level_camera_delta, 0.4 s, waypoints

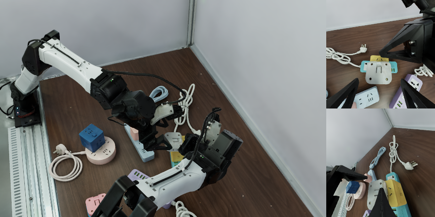R 79 758 594, -31 37 88, 78 62 1, 0. L 13 756 597, 69 72 6, 11 -2 -99, 87. Camera 896, 0 73 69, 100 0 0

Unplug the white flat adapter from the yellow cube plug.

R502525502500501500500 L514525504500500502501
